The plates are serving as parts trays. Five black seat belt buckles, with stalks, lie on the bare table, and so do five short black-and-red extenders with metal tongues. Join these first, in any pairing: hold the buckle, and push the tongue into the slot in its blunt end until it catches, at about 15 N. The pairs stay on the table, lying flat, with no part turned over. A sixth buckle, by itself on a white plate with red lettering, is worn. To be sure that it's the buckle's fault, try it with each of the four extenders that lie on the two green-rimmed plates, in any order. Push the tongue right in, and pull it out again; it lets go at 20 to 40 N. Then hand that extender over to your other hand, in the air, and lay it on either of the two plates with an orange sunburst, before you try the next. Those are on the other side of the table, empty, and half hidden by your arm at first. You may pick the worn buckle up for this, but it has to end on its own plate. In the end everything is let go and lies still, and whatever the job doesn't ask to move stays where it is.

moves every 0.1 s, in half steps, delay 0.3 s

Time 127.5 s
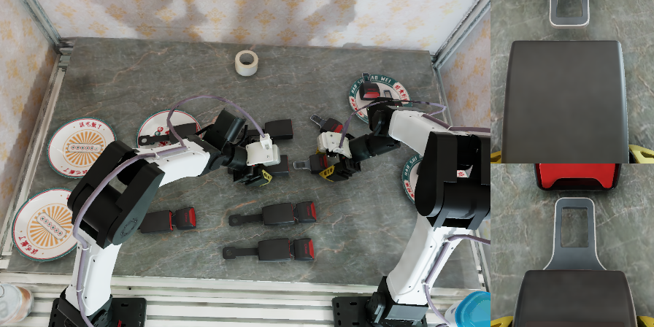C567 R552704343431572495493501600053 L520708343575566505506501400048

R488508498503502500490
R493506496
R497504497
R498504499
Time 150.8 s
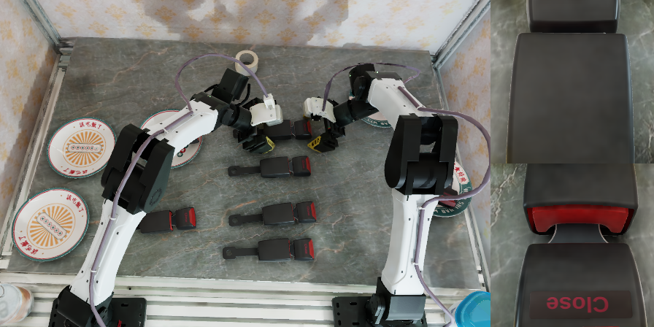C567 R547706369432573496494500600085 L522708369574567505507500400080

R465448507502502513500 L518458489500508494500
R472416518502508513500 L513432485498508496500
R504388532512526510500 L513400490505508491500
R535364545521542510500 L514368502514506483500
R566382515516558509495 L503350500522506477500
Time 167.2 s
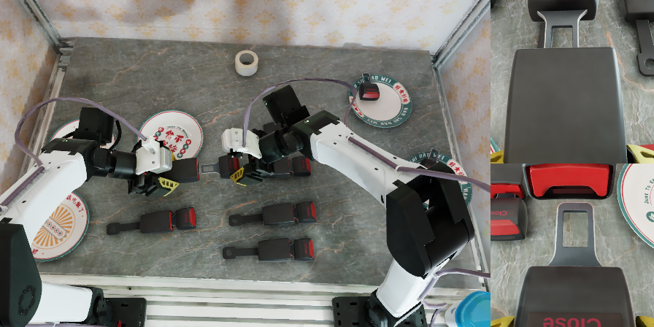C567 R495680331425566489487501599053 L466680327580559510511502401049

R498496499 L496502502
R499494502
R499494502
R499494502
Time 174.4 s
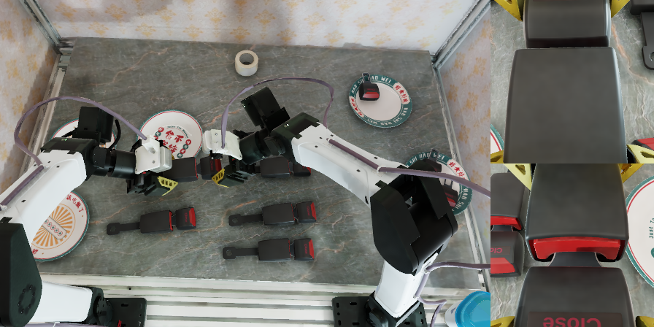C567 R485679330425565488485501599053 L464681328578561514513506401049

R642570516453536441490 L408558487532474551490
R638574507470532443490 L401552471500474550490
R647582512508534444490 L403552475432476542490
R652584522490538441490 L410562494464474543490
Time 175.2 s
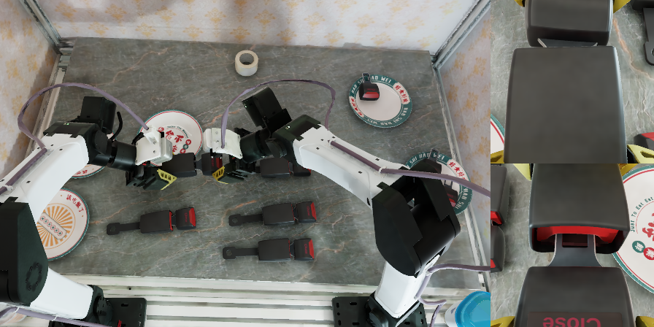C567 R488681333428569494491499600053 L461683330574567509514499401049

R550518466461508478490 L462522504545490528490
R539496491476506485490 L471520460527492521490
R544512482492504485490 L474506478491492513490
R557536464491504482490 L479500516482492509490
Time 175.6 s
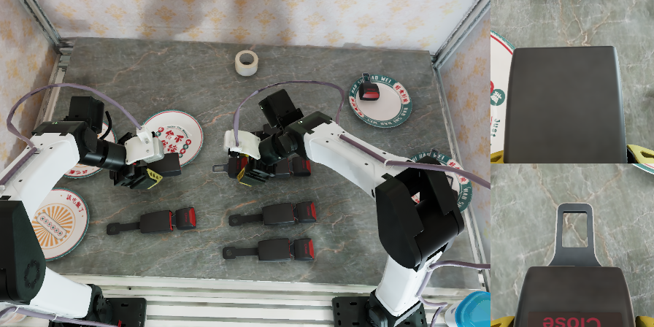C567 R500689335440580496502506600053 L453687332564575513521499402049

R558536463490504481490 L479510506479492509490
R549514479495506485490 L482516482482494509490
R547506485498506487490 L481516476484494507490
R548506483496506486490 L480514483488494508490
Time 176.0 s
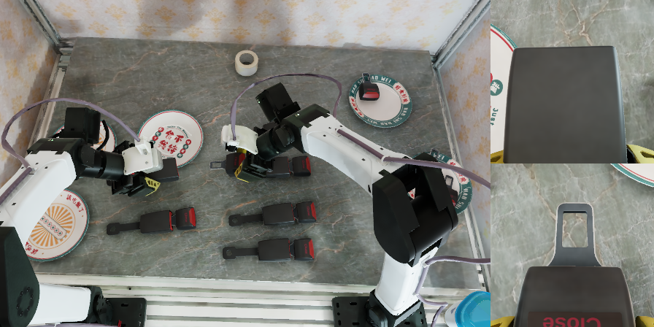C567 R499689336440580494502509600053 L452686330562576518522505403049

R547508482496504486490 L480514486489494509490
R541506483495504488490 L482512490491494508490
R534504487495502490490 L482512493494494508490
R523508488494502492490 L487508497495496506490
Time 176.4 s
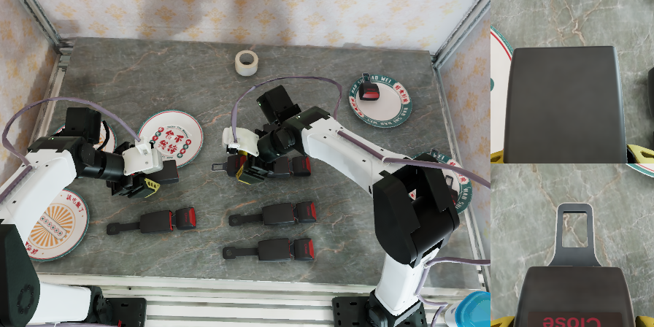C567 R500689335441580495503508600053 L452687328562577515522502402049

R512508489495500493490 L491506498496496505490
R505506491 L496504499
R500502494
R498502496
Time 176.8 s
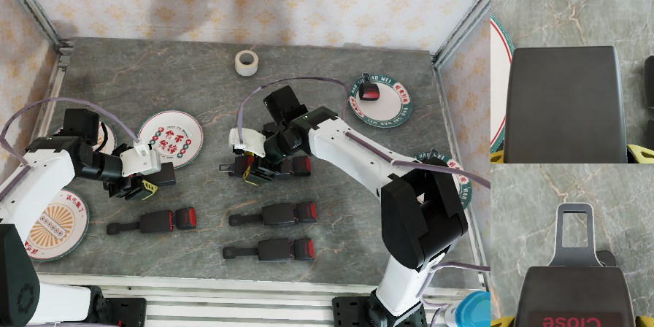C567 R504689335444583496505508600053 L450688327560579514524499403049

hold
hold
R497498500
R496498502
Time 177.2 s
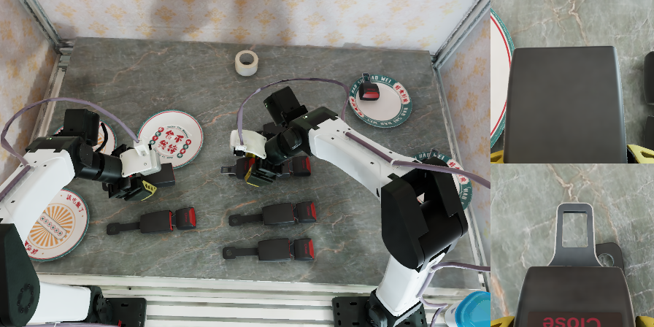C567 R505690334445583495505510599053 L450688327559580514525499403049

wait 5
R492480488506490518490 L508494506510508488490
R485464474513480534490 L514490512519516474490
R466454479513478543490 L522496539514518468490
R446444501514478546490 L531502568511518465490
R421452540513482540490 L542502602509518468490
R404464560508482533490 L548494620512516471490
R400474575508484528490 L553488629519516474490
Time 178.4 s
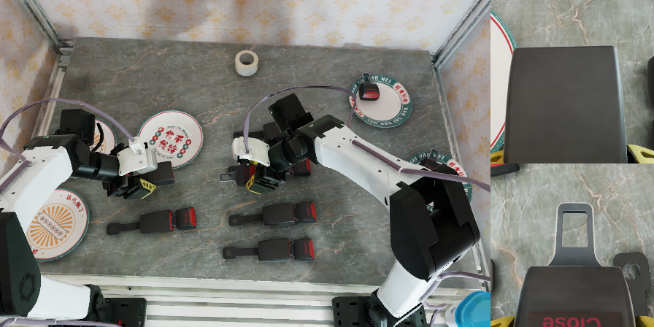C567 R504687329438578492497508600053 L450690330565575512523496403049

R403494567506486521490 L556490629522516477490
R429512540501488514490 L555502605520516483490
R447520526499490510490 L549514584517514486490
R464520514498492509490 L537520542510512488490
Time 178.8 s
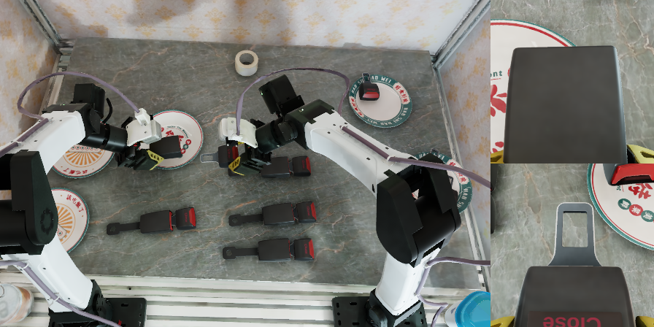C567 R493681339428569493491501600053 L453693350572569512519497402049

R472516508496494507490 L530522515505510488490
R476512503498494506490 L527514496503508490490
R478510505499496507490 L526508494503508490490
R478510505499496507490 L526500494505508488490
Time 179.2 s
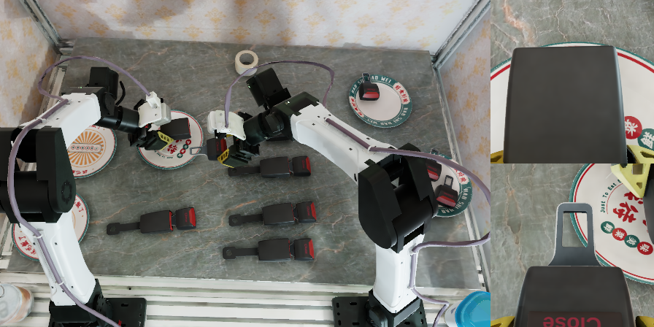C567 R488682343427568492489500599053 L456698363574567512515501401049

R479512503498496506490 L526500491503508490490
R480510504498496506490 L526500491502508488490
R486504504 L526498491502508488490
R493498502 L525500490502508488490
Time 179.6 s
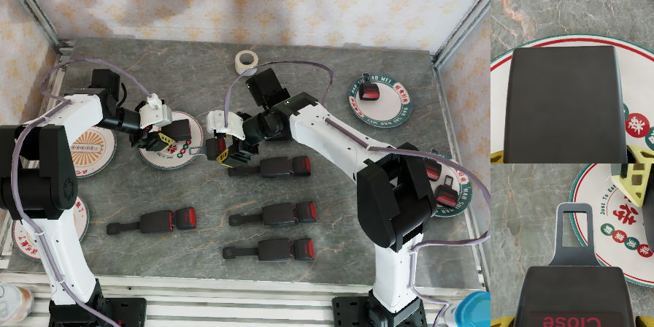C567 R487682343426567491488500599053 L456700364574566512515501401049

R497494503 L525498490503508490490
R499496502 L523498491502508491490
L516500490502506494490
L508504491
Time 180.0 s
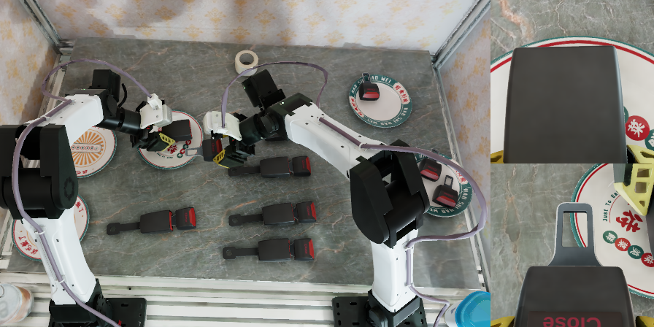C567 R485684343425565490486500599053 L457700364575565512515501401049

L501506493
L497502497
hold
hold
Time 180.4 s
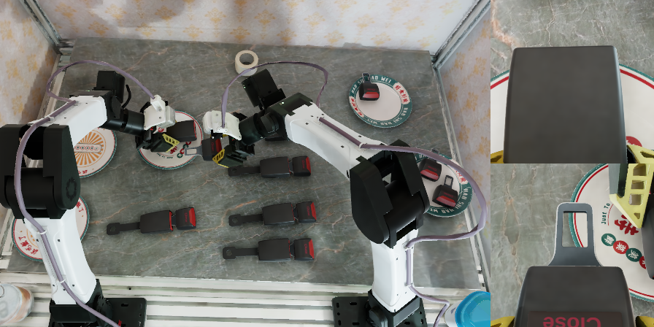C567 R485683344425565490486500599053 L460700363577562510512501401049

hold
L497508500
L497518500
L497516500499498502537
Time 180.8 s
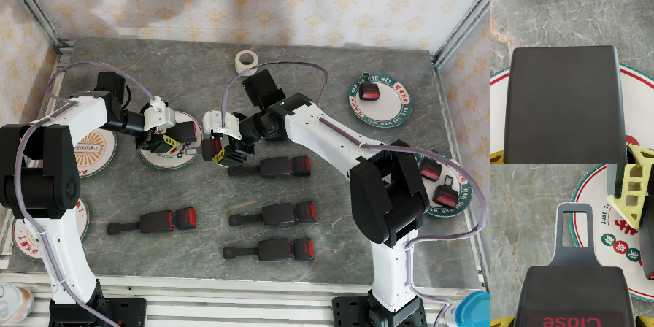C567 R485683344425565490486500599053 L460700362577562510512501401049

L497514500497498500537
L497510500499498502531
L493516499495498506500
L490520497495498509500
L488522495494496510500
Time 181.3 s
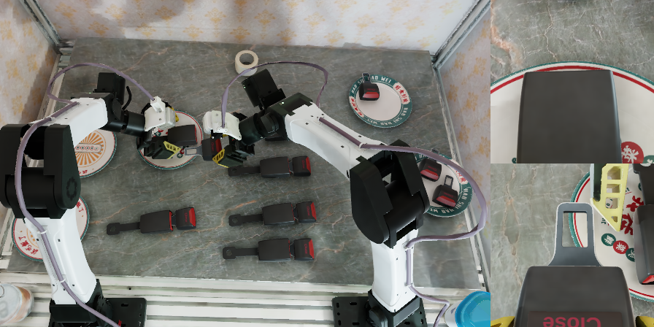C567 R485683344425565490486500599053 L461700363580560511511503401084

L488522498494496510500
L488490490491498511500
L487456481487500510500
L486426483495500509500
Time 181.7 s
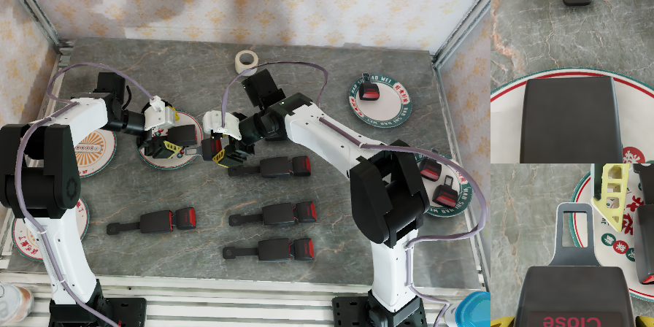C567 R485683344425565490486500599053 L461699363580559511511503401084

L485398490506502508500
L476392466515500510500
L469392444521498513500
L463424411510488516500
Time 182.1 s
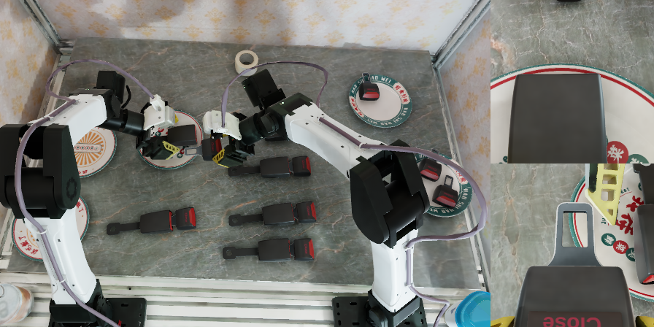C567 R485683344425565490486500599053 L461697361579561507511498401084

L464466388496480517500
L508500420490484515476
L548510462491490513476
L574500505499496510486
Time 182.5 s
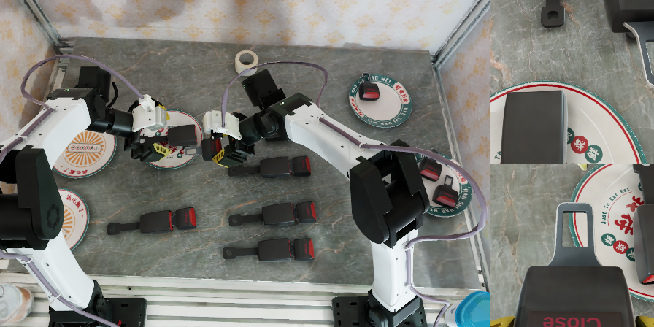C567 R485683344425565490486500599053 L458684351576564512512505401084

L586488513505502507500
L563490509502500504500
L541496504500498503500
L519496508
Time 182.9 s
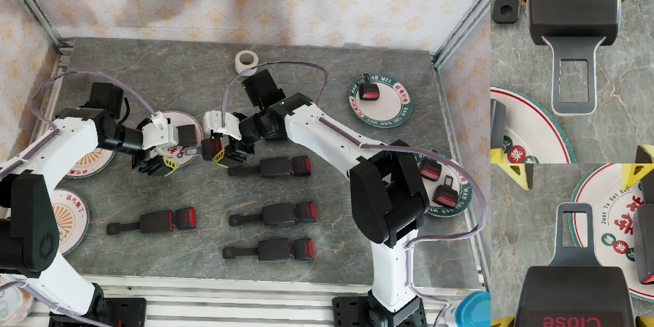C567 R485683344425565490486500599053 L465686342573568509512500401061

L508496509
L502498510502496504500
L501498508
L501498508
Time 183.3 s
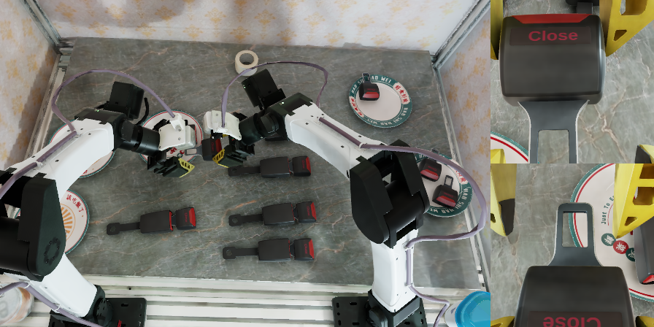C567 R485683344425565490486500599053 L472686341573568507510499400060

L501498508
L501496508
L502494507
L502494507
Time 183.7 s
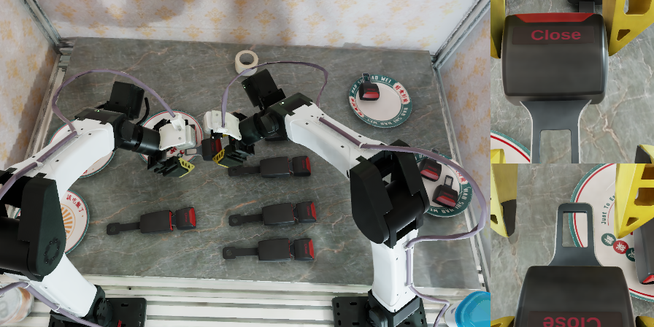C567 R485683344425565490486500599053 L472686342572569507510499401060

L502494507
L500492506
L500494506
L500496503
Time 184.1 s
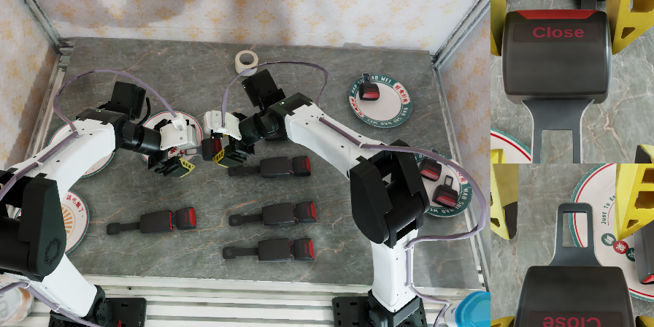C567 R485683344425565490486500599053 L472686342571570508512499401060

hold
hold
hold
L498500499500500500460
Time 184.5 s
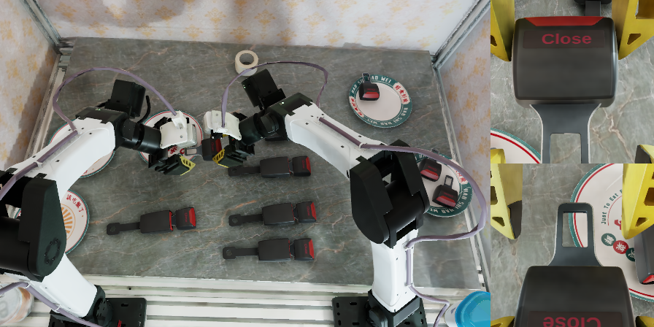C567 R485683344425565490486500599053 L472686343571570509512500401060

L498500499500500500460
L498500499500500500460
L500500497500500500479
L500500497500500500480
L500500497500500500480
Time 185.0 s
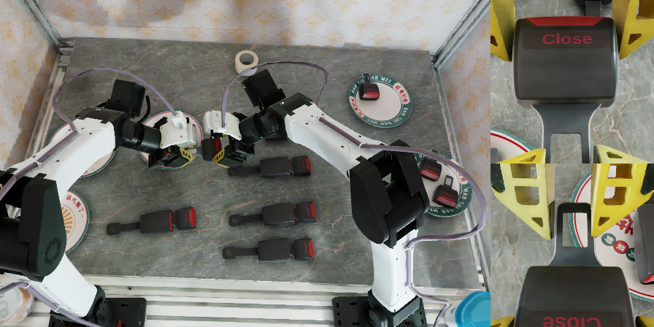C567 R485683344425565490486500599053 L472686343571570509512500401021

L500500497500500500480
R500500500500500500528
R500500500500500500528
R502500501500500500524
hold
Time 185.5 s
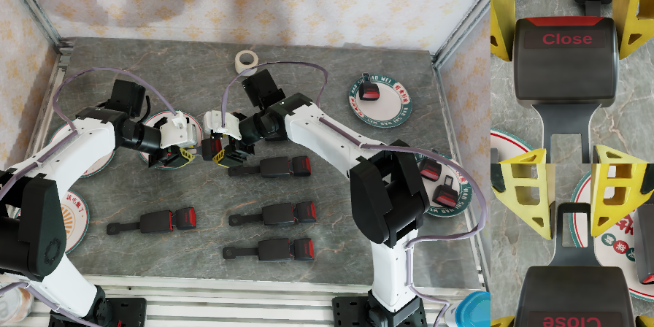C567 R485683344425565490486500599054 L472686343571570509512500401021

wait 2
R517476517507506504500 L480492499504500498490
R534452534515512507500 L459484499510500498490
R574450539515528507500 L423486492510486498490
R613454543513544509500 L391488483507470498490
R653476533508560506495 L370492458504454498490
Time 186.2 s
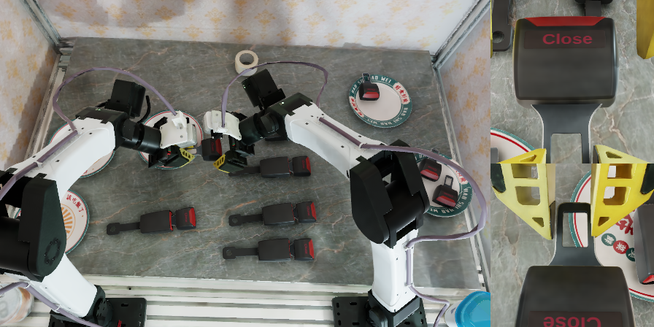C567 R485683344425565490487500599079 L472686343571570509512501401021

R667492526506568505495 L364494447504446498490
R671500530505574504500 L358498457504438498490
R671498543507576504500 L352500479506432500490
R667496566509580505500 L349506505504428498490
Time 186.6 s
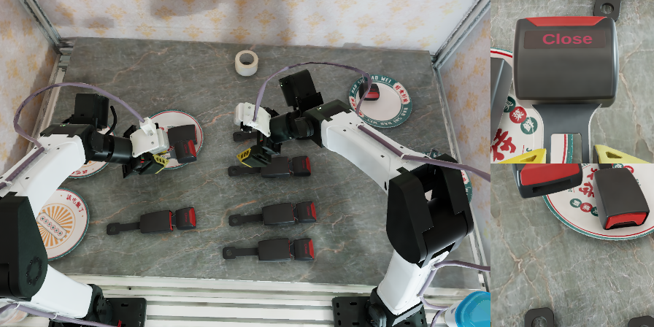C567 R504678346423564508508498600076 L454686338568570522529502404021

R668498577509582505500 L346512514501426498490
R667508582506582502500 L342510525503422500490
R668516583504582501500 L337506531504420501490
R671512583504584501500 L336500547506420502490
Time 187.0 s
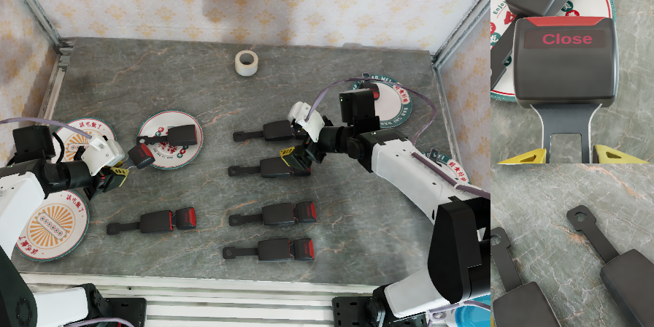C567 R532680350432564536546500589075 L430687333556569546562502422021

R674510583504588501500 L336498560507420501490
R666516589503586500500 L351506576509432502490
R660528597500584500500 L358504589515442505490
R643526609502576501500 L393518577513460506490
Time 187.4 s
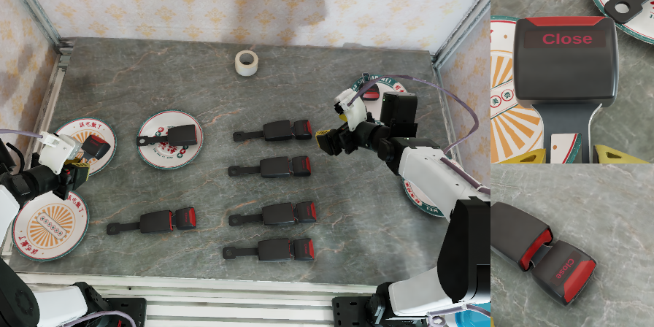C567 R555682360449564557575501566075 L408688336535569563586503449021

R636506621507570498500 L422538554509474505490
R613492617514556496500 L453546531506484502490
R594490609517544496500 L467544517503490503490
R563510577511530496500 L475530508503492503490
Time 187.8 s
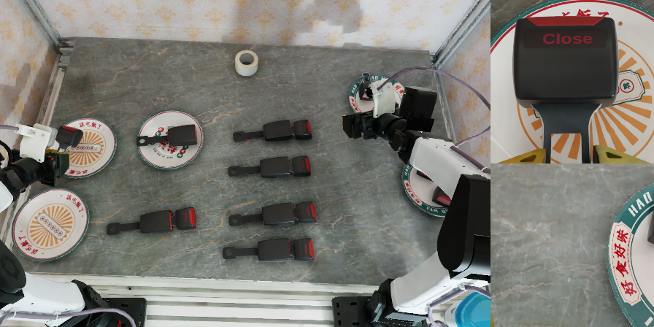C567 R580687373477567570596503528075 L391695345517569570597501476021

R544528553505520497500 L482528500500492500490
R531524532504514498500 L485524495498492499490
R527514523505510497500 L485520495497494500490
R526500522508508497500 L484516497499494502490
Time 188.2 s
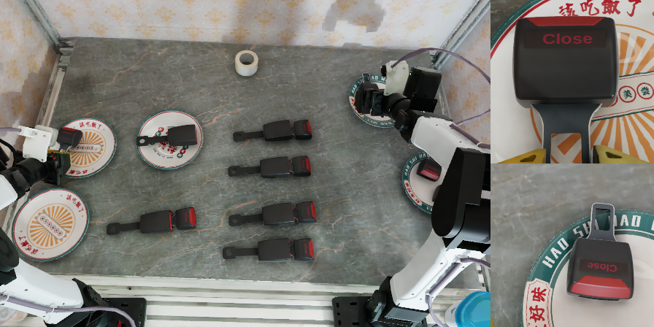C567 R590687387491565575599502511075 L388700347515569571598500479021

R525496524510508495500 L484514497
R525496524510508495500 L484514497
R526496522510508495500 L484514497
R521498518508508497500 L487512497
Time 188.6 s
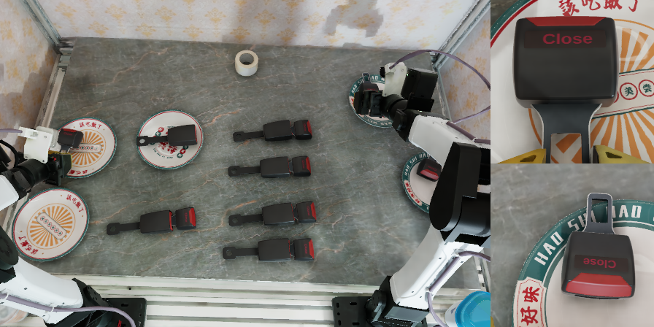C567 R590690388491567574600503509075 L388701347515569570598500480021

R517498511505506497500 L491508498
R508498506 L497504500
R502496504
hold
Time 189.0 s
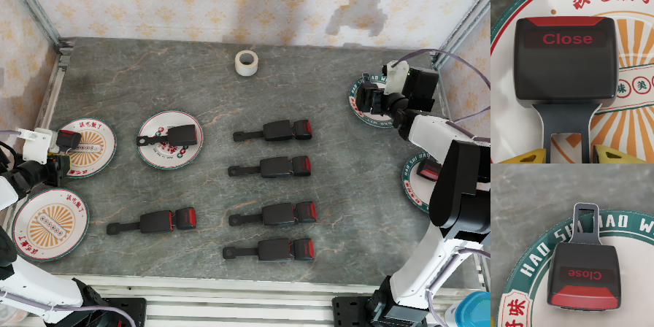C567 R592690390494565576600501507075 L387703347513570570598500482021

hold
hold
R498502499
R498502499
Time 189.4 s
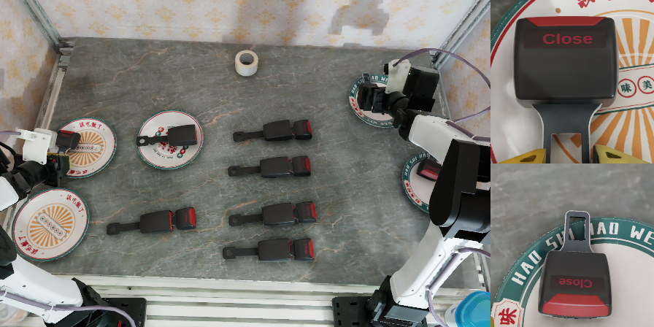C567 R593689391496563577600500506075 L386703347512570571598501482021

R498504499
R497502497
R497504497
R497504497
R498504499 L501500498500500500520
R498504499 L501500498500500500520
R498504499 L500500500500500500517
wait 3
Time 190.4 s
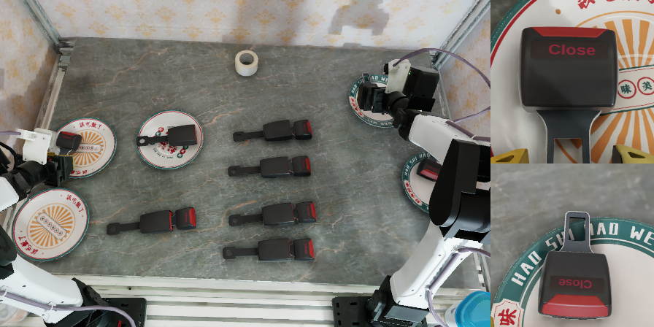C567 R593689391496563577600500506075 L386703347512569571598501482039

L515476489495506496500
L527450478494514492500
L549420471500528494500
L564390471508542499500
L591396470517554501540
L614418465518564500540
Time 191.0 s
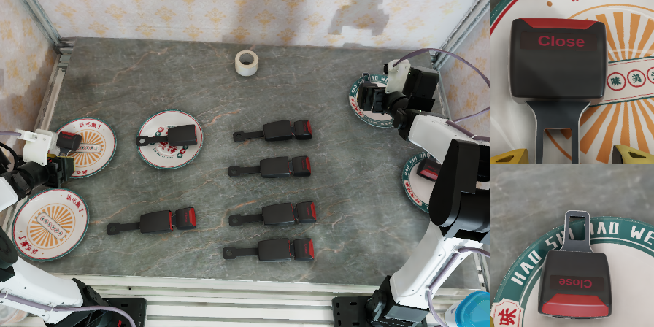C567 R593690391496564577600500506075 L388702345515572568598498481039

L628448473515570495524
L637470481512576492505
L641478492509578489500
L638474502511578491500
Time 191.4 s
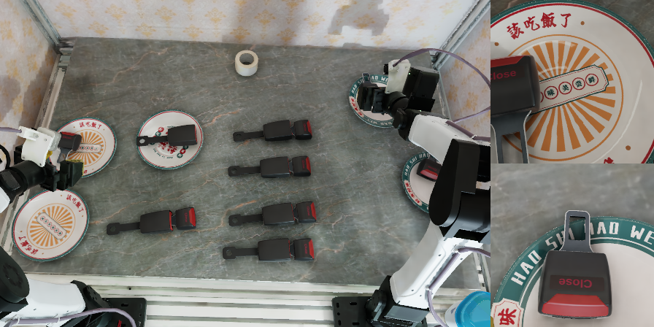C567 R593690391496564577600500506075 L398690341528568568592501461079

L636474510510578488500
L633474511509578487500
L629474515505576485500
L625474520503576484500
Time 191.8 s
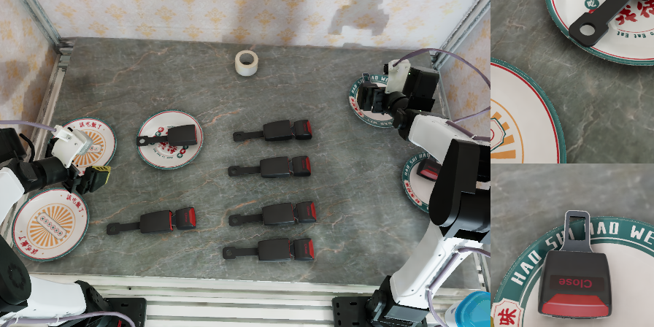C567 R593690391496564577600500506075 L417690341552566555573500431082

L614472542505572485500
L605474558505566485500
L588478572509552487500
L577482576512542489500
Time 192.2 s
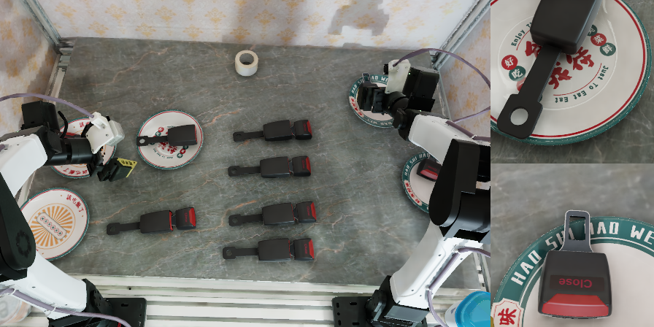C567 R593690391496564577600500506075 L435689348570564533543500410082

L562498532502530488500
L554510496492522488500
L537506471486514488500
L526496475489510488500
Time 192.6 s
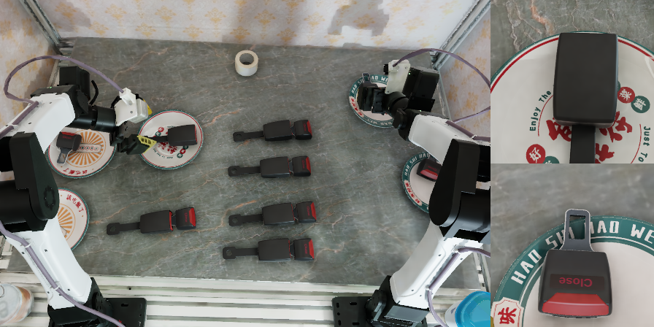C567 R593690391496564577600500506075 L447690364577562519519506402082

L521488481493508489500
L520486483493508489500
L520486483493508489500
L520486483493508489500
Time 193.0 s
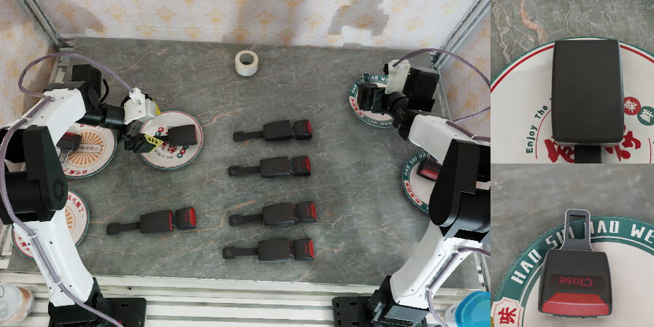C567 R593690391496564577600500506075 L450693364577562514515504401082

L517488486495506490500
L513490490498504493500
L507492495
L503494500
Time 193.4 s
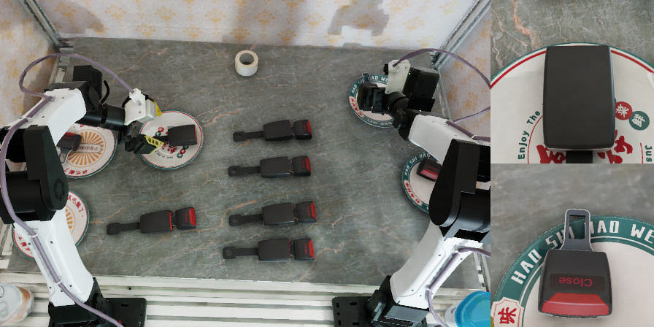C567 R593690391496564577600500506075 L452692362579560512513502401082

hold
hold
hold
hold
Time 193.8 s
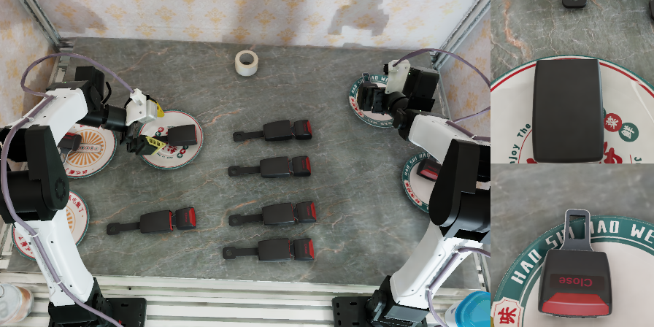C567 R593690391496564577600500506075 L453691361581558510511501401082

R503498505503504500494 L500504506
R507498514507508501494 L502508510504498501500
R504508517504508501500 L506514508503500500500
R503512518504506501500 L509522505
R502500523510504501500 L507524514504498501500
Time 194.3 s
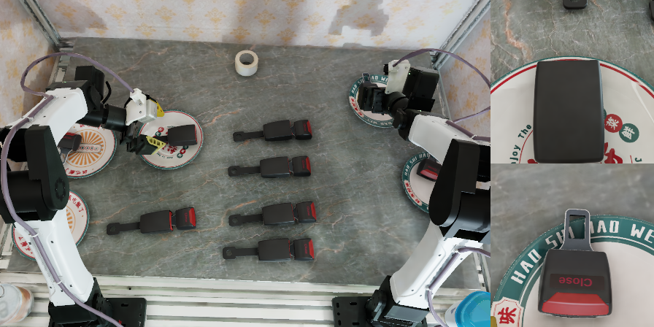C567 R593690391496564577600500505071 L453691361581558510511501401082

R498486527514502499500 L503524524507494501500
R497498534514502499500 L513538519504494501500
R496514541513502498500 L522554508499496502500
R492530540508500499500 L528566495494498500500
